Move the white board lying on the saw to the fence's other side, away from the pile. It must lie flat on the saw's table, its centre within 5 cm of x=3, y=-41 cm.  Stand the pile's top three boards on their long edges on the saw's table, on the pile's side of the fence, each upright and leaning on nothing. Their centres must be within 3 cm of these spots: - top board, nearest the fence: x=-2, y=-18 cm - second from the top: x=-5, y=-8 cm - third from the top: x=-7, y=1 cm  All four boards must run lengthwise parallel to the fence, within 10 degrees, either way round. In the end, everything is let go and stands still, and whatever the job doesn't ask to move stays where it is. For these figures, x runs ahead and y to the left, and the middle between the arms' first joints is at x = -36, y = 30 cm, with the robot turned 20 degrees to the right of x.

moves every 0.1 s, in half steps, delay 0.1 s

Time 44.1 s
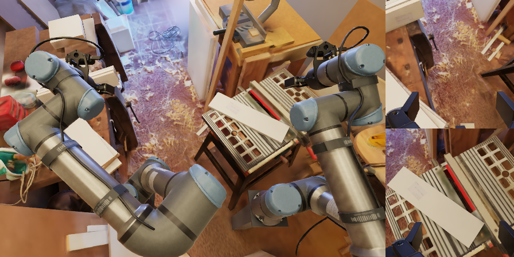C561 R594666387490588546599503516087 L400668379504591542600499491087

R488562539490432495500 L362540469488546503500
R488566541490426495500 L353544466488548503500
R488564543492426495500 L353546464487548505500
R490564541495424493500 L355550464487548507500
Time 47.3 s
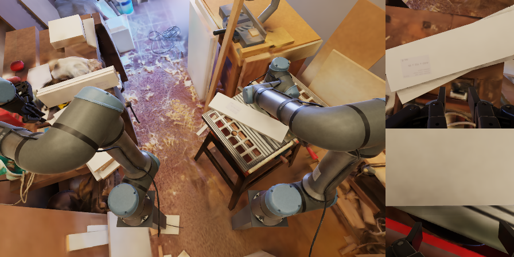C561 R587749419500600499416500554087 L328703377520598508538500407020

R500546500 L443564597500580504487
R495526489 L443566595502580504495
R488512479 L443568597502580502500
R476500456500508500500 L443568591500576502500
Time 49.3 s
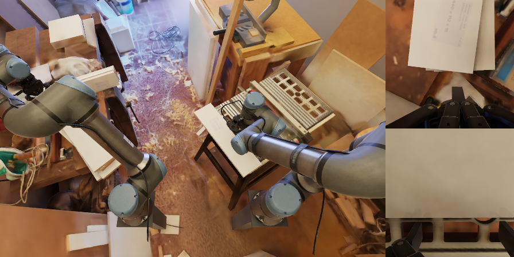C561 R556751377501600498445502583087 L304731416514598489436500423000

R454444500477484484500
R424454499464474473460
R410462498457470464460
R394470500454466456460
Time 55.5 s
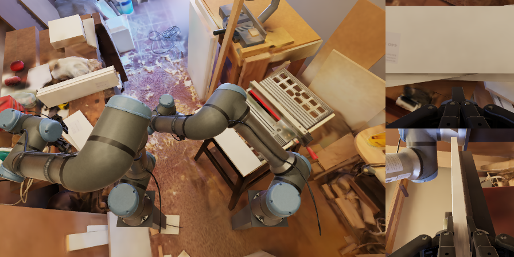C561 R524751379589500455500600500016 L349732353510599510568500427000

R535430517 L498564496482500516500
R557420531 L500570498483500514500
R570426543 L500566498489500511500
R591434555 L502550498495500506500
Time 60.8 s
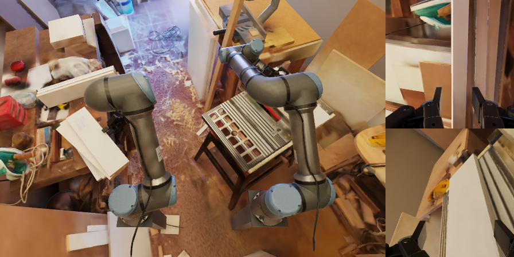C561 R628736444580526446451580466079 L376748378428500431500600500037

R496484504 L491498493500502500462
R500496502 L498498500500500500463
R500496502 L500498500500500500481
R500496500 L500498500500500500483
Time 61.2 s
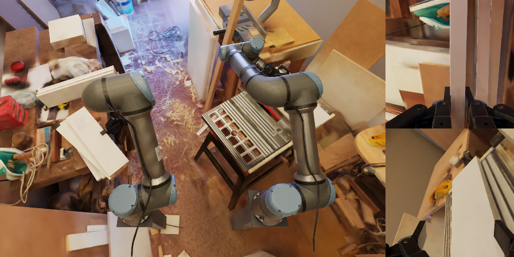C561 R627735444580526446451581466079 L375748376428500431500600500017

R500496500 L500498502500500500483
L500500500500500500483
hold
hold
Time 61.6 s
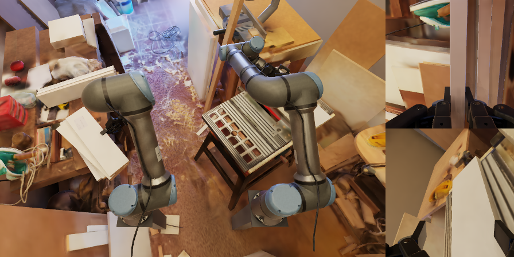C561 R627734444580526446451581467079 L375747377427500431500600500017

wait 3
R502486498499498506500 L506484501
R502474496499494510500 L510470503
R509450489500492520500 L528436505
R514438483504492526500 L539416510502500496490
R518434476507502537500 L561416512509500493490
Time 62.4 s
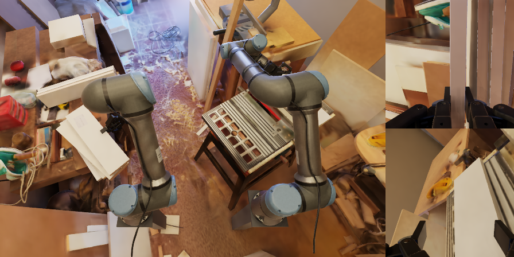C561 R628728443579533449446576465079 L378740377427500431501600500017

R523440470510512541500 L573436515511502489490
R530442463518526546506 L603454518518504482490
R534438455524536548506 L625460518522504476490
R541442452532544547507 L645470518527504470490
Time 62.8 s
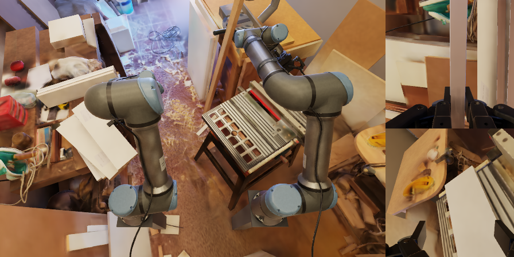C561 R633716436558560445421559482086 L397728380427516433512599510017

R542446454536546544500 L651478518527504468490
R546452454543548538500 L655486518529504467490
R546456454545548532500 L655490516529504467490
R550462454550550525500 L655494514529504469490
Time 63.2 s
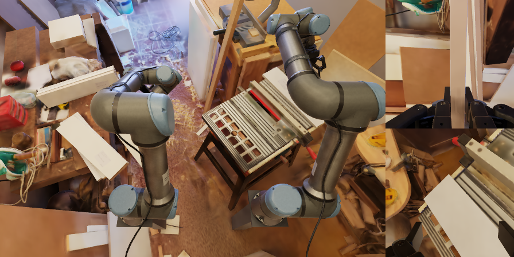C561 R641706427523585452409536520087 L425725383432542440532591527017

R550466456550550521500 L655494514527506468490
R554472461551552513500 L658496513527506466490
R556474463551552509500 L658498513527506466490
R553482469544548502500 L658500513527504466490
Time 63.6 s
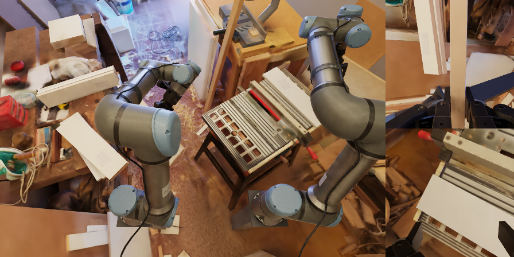C561 R649701421504597475417517553087 L450724385439562450548579539017

R549484470538544502500 L657500515527504466490
R549490474526544498500 L658500513527504464490
R555492473518548498500 L658500513527506464490
R544496480508540499500 L658500513527504466490
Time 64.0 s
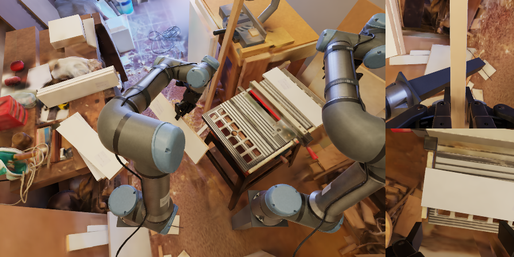C561 R660698415500600499440501580087 L482725387456583466567555550017

R532498485502528500500 L657500515527504466490
R515500493500512500500 L659502517525504464490
R508500499 L659502517525506464490
L659502519525506464490
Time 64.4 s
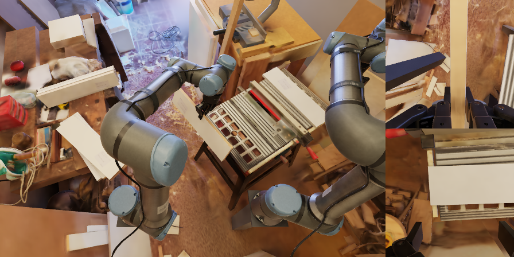C561 R664698413500600500450500587087 L512725390476595482578530555017

L659504519525504466490
L658504525521504468490
L658504527519504470490
L656504531512504481490
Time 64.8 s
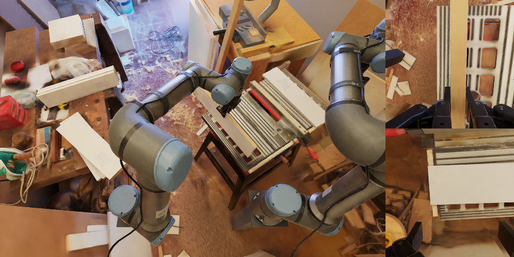C561 R664698413500600500450500587087 L541726394496600497583505555017

L654504530507504489490
L653502540
L649504544
L634504551
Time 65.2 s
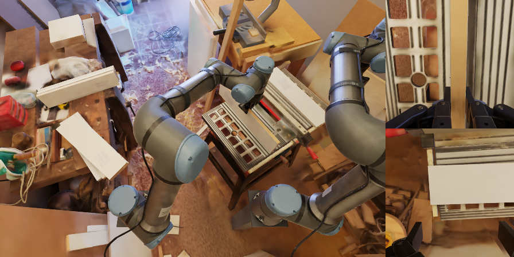C561 R664698413500600500450500587087 L569726401501600500584499554017

L618506549
L583504538
L558504525
L523504510
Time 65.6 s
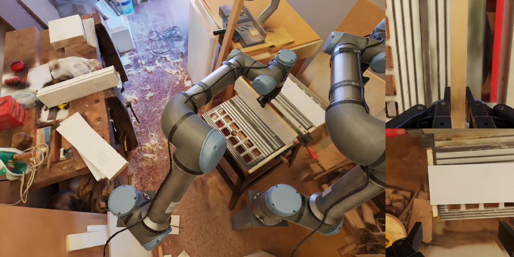C561 R664698413500600500450500587087 L585726408501600500584500554017

L511502507
hold
hold
hold
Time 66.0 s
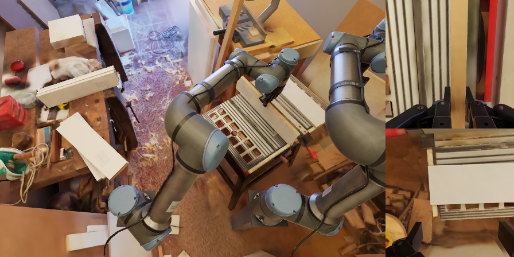C561 R664698413500600500450500587087 L587727409501600500584500554017

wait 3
L500516500
L500530500
L500536498
L500532498
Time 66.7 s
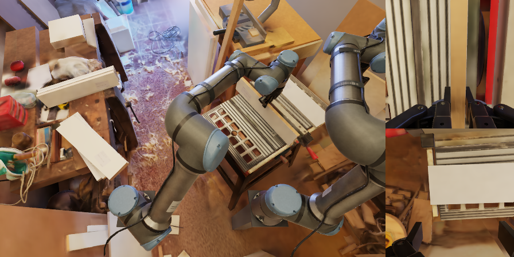C561 R664698413500600500450500587087 L587730409501600500584499554017

L498518500500500500527
L498510500500500500527
L498504500500500502527
L498502500500500502517
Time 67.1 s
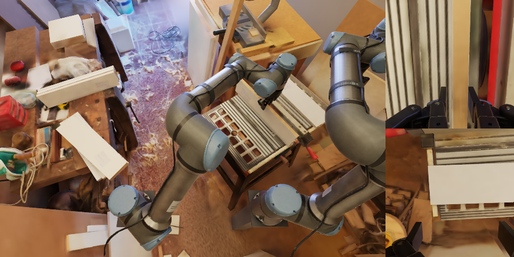C561 R664698413500600500450500587087 L587733409501600500584499554040

hold
hold
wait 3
L500484500
L500468500
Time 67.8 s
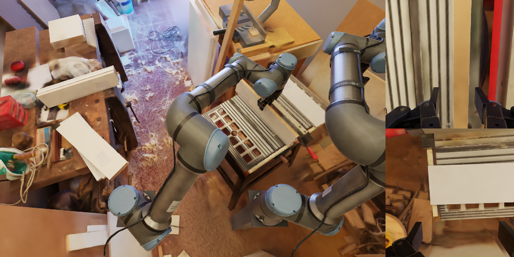C561 R664698413500600500450500587087 L587733409500600500584500554043

L490452499
L480446496502502498500
L447456491502508498500
L417472486502514500500
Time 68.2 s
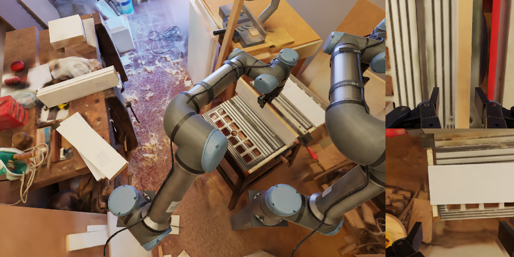C561 R664698413500600500450500587087 L583725408500600500585500553043

L377482481502520502500
L359482479504522500500
L343484477504522500470
L343486479504522500470
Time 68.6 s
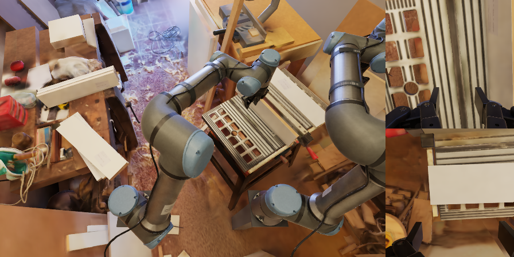C561 R664698413500600500450500587087 L559723404500600501591500541042

L343490479504524500460
L343492479504524500475
L343492479504524500487
L343494479504524500500
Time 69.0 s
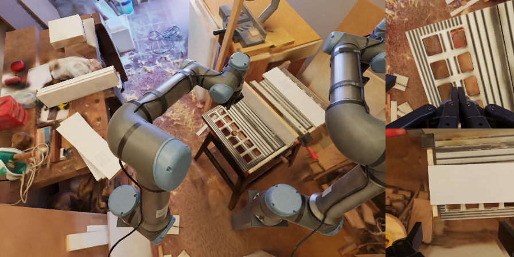C561 R664698413500600500450500587087 L530722400499600503596500526000

L343496477504524500500
L343496477506524501500
L343498477506524501500
L343498477504524500500
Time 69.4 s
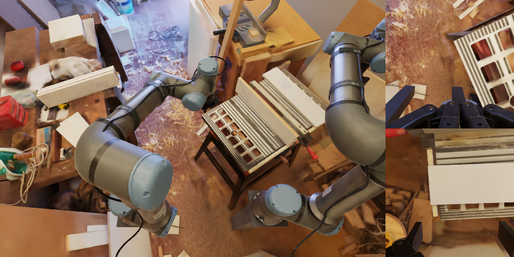C561 R664698413500600500450500587087 L504722396500600506599500513000

L346502476504524500500
L346502474504524500500
L346504472504524500500
L344502471504522498500
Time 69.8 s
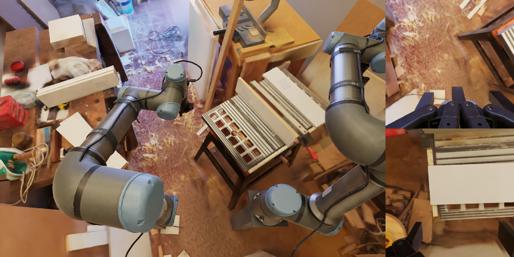C561 R664698413500600500450500587087 L472723390500600508600500495000

L346504472504524498500
L344504469504524498500
L346506468504524500500
L347508464504522500500
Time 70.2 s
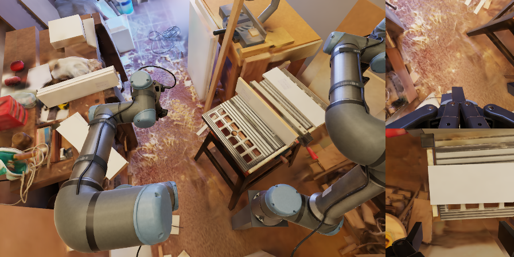C561 R664698413500600500450500587087 L447723385502599510598499482000

L349510462504524500500
L347510460504524498500
L347510458502524498500
L349512456502524498500
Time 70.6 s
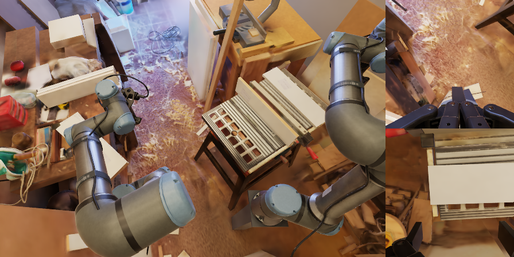C561 R664698413500600500450500587087 L415726378505599512594500466000

L352514452502524498500
L352516450504524498500
L352516446504524498500
L353516444504524498500
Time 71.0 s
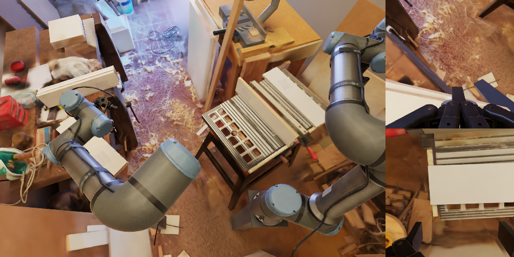C561 R664698413500600500450500587087 L388729368508599513587500451000

L355518436502522498500
L358520433502520498500
L374518434502514500500
L385518437502510500500
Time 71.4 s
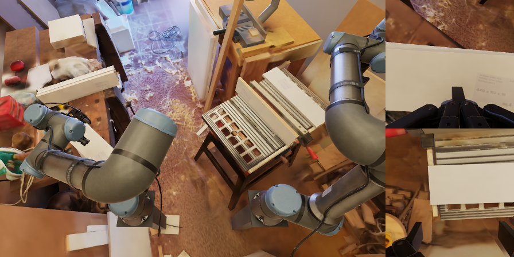C561 R664698413500600500450500587087 L362732356511599513580499440000

L420512454
L443508467
L475502488
L486500495
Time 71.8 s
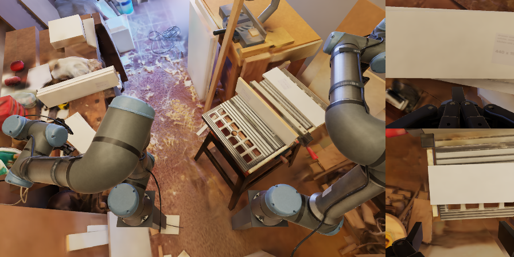C561 R664698413500600500450500587087 L351735350511598513579499439000

L496498500
L498498500
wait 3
L498510500496502504500
L496520500493504507500
L498546502485506513500
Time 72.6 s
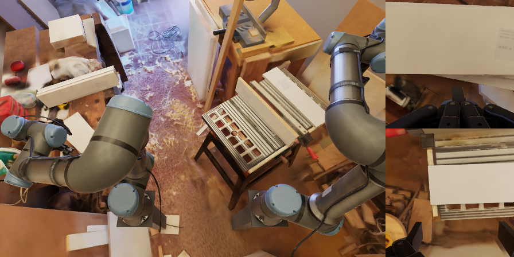C561 R664698413500600500450500587087 L350735350510599512579500438000

L498562502481506514500
L502570502483504512500
L502566500489502509500
L502552498494500503500
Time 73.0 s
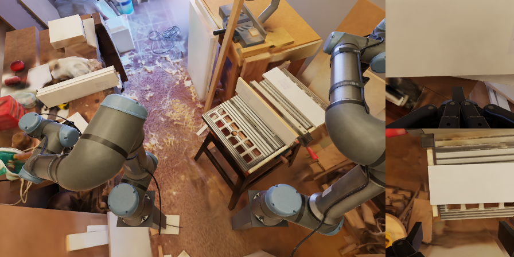C561 R664698413500600500450500587087 L350747350501600501577500436000

L502542498
L509522509
L520510520
L533502535
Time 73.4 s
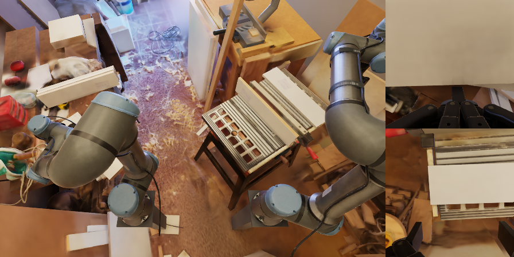C561 R664698413500600500450500587087 L351752351500600500577500436000

L538502544
L536502542
L529502533
L514486517
